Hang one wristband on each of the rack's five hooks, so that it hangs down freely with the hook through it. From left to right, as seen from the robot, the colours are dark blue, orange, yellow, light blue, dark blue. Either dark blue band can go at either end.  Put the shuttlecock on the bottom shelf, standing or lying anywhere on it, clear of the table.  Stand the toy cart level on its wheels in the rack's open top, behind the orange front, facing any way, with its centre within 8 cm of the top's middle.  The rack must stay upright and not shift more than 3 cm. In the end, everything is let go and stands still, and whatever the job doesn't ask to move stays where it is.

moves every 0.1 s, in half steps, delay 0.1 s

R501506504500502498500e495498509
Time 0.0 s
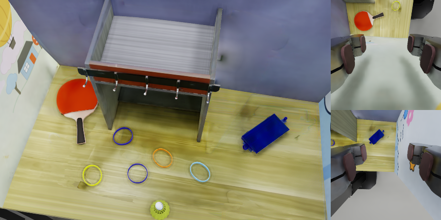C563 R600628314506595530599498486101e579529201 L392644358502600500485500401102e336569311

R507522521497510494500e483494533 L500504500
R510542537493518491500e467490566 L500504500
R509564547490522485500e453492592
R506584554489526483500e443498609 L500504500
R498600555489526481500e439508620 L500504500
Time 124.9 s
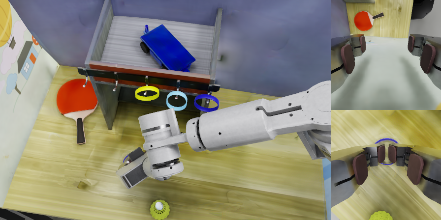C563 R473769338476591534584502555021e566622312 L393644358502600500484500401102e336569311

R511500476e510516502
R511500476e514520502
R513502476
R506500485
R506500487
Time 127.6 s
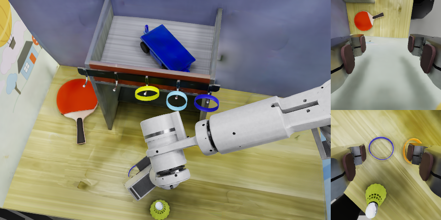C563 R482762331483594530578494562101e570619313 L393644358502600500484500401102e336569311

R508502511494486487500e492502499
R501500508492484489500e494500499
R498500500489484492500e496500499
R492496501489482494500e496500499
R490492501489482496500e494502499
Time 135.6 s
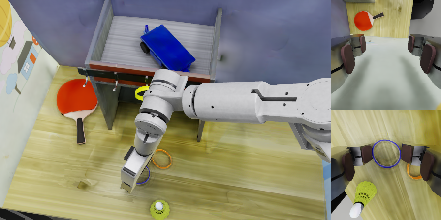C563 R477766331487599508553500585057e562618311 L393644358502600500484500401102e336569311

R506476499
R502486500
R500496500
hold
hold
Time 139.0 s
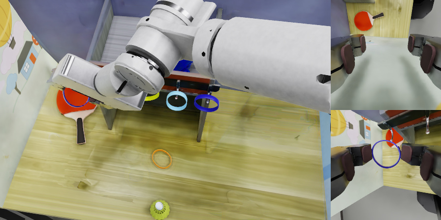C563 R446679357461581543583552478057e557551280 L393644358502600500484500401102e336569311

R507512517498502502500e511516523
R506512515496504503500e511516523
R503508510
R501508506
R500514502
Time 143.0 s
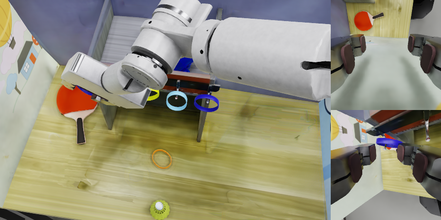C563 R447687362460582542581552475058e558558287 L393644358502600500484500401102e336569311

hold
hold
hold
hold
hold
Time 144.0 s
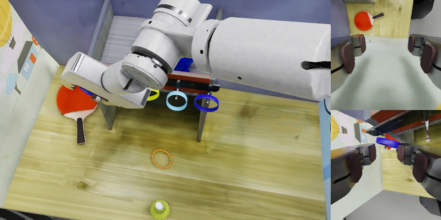C563 R447687362460582542581552475058e558558287 L393644358502600500484500401102e336569311

hold
hold
hold
hold
hold
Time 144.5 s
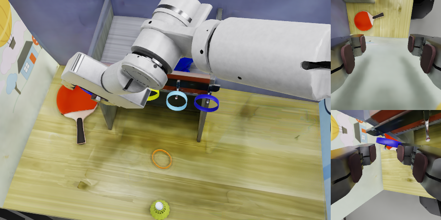C563 R447687362460582542581552475058e557558287 L393644358502600500484500401102e336569311

hold
hold
R499498490500500500513
R498498484500500500513
R498496484
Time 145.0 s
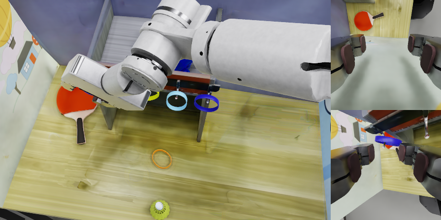C563 R447688360461582542582552475066e557557286 L393644358502600500484500401102e336569311

R498496486500500500521
R500494486500500500519
R500494488500500500506
R501496490
R501496490
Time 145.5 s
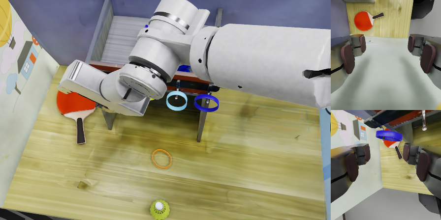C563 R447687356461582542582552475083e557555284 L393644358502600500484500401102e336569311

R501496490
R499496490
R499496494e507502505
R501490496500500500517e511502506
R501484494500500500519
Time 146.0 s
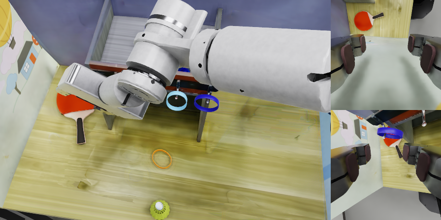C563 R447685354461582542582552475098e557554283 L393644358502600500484500401102e336569311

R503482495500500500505
R503482495
R502490498
hold
hold
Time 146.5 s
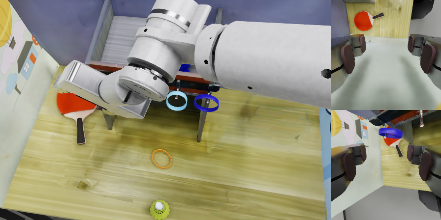C563 R447682353461582542582552475101e560554283 L393644358502600500484500401102e336569311

hold
R515528494499490492500e511516521
R554592484496470476500e537560569
R584638477493456467500e555598601
R568618480492464475500e547592582
R528556488495488491500e519544536
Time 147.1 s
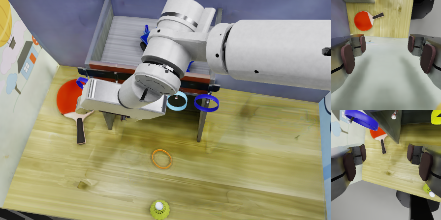C563 R460702350468589532593535495101e566564295 L393644358502600500484500401102e336569311

R504512497
hold
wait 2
R506514499500494498500e505514509
R528550498499482490500e514544528
R554596494499470480500e521584547
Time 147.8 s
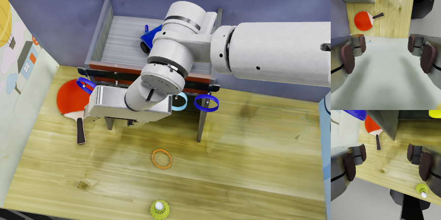C563 R463708349469591528595532502101e569573301 L393644358502600500484500401102e336569311

R575632489498460472500e525618557
R590658483496454470500e528642554
R599664475494456471500e529646542
R596658466492460473500e524642529
R580626466493468479500e518616513
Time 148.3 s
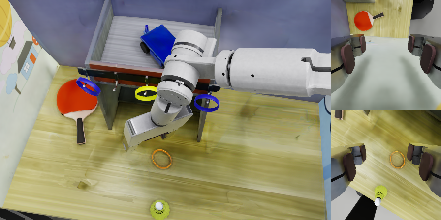C563 R490749346488598516590504544101e576604313 L393644358502600500484500401102e336569311

R547578475494482487500e509572505
R516532487497494494500e500530502
R501506496
hold
hold
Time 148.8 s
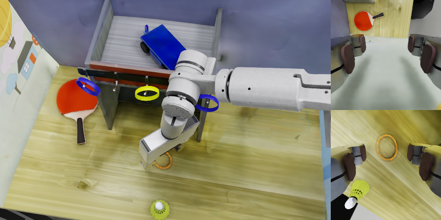C563 R496759342493599513586500551101e578618314 L393644358502600500484500401102e336569311

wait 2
R499512504e498510500
R498536510e492526499
R498540510e492530499
R501522504e496516499
R500506500
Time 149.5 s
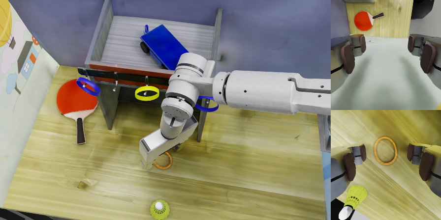C563 R496764345493599513586500551101e577621314 L393644358502600500484500401102e336569311

hold
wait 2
R498504500500500500472
R498508500500500500472
R498508498
R498508498e484474498
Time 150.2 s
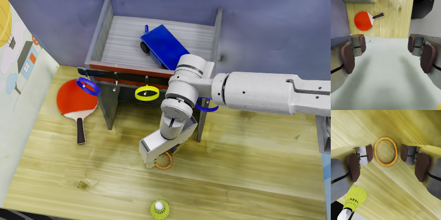C563 R496766345493599513586500551075e576621314 L393644358502600500484500401102e336569311

R498506500e482470499
R507506503
R500506502
R498506500
R500504500e492488499
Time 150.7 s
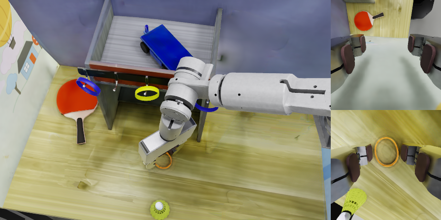C563 R495767345493599513586500551075e573619314 L393644358502600500484500401102e336569311

R500504500e492486499
R504506501
R500506500
R500504500
hold
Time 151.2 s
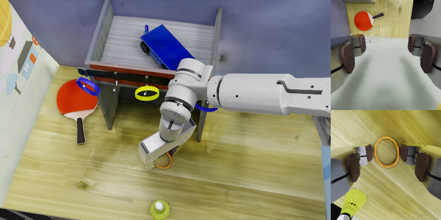C563 R495768345493599513586500551074e572618313 L393644358502600500484500401102e336569311

R500504500
R500504498
R500502500
R500502500500500500495
R500504500e494492499
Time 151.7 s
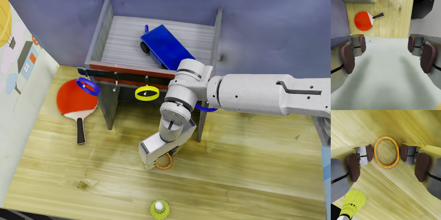C563 R495769345493599513586500551067e572618313 L393644358502600500484500401102e336569311

R500504500500500500496e494492499
hold
R502500502500500500496
hold
R498500500500500500505
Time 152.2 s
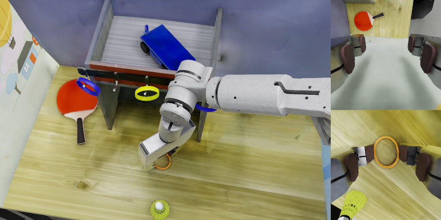C563 R495770344492599513586500551051e571618313 L393644358502600500484500401102e336569311

hold
hold
R502500500500500500495
hold
R500500500500500500506
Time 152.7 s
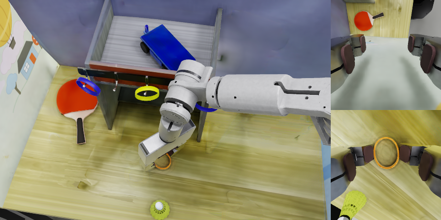C563 R495770345492599513586500551049e571618313 L393644358502600500484500401102e336569311

hold
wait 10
R500498500
R500496500
R502488498
R501480496
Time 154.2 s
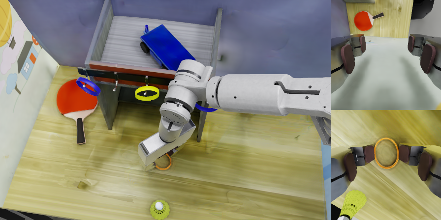C563 R495769344492599513586500551048e571617313 L393644358502600500484500401102e336569311

R504476497
R504478497
R504478497
R503476495
R502486498
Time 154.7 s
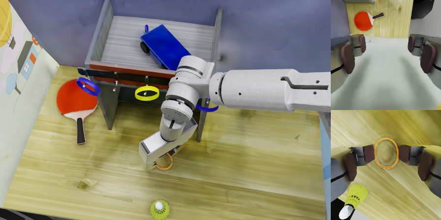C563 R496764343493599513586500551048e573613313 L393644358502600500484500401102e336569311

hold
hold
hold
R495486505500504502500e500490500
R479446511503514504500e495460495
R464400517507524507500e486422488
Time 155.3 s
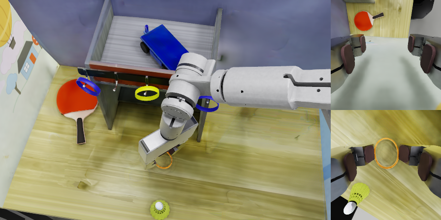C563 R495758344492599514589500546048e572606312 L393644358502600500484500401102e336569311

R452364517510530511500e480392477
R449344508510534511500e474374463
R453342497511536508500e471372452
R461356484511534508500e469378442
R470384474509528509500e475396441
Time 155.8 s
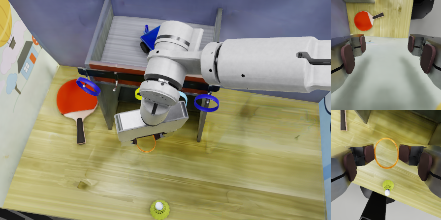C563 R482720343489596525599507514048e567580304 L393644358502600500484500401102e336569311

R483412480507524505500e480420448
R492450485504514501500e485454468
R497482494e496482486
R500496498
hold
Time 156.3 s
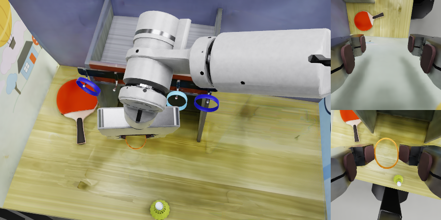C563 R479708340490595530599509503048e562564294 L393644358502600500484500401102e336569311

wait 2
R491482507503504504500e499486490
R467436523512516512500e486452460
R445388537521530521500e470420422
R435368536524532525500e463412400
R442376531522528523500e465424400
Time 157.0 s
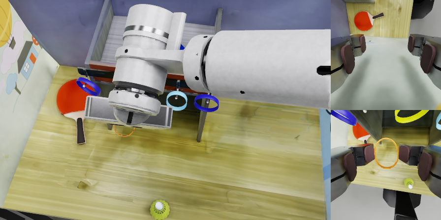C563 R469688345484589543596524486049e559555284 L393644358502600500484500401102e336569311

R464416519515518516500e475452429
R487466508507506505500e489480469
R498492502
hold
hold
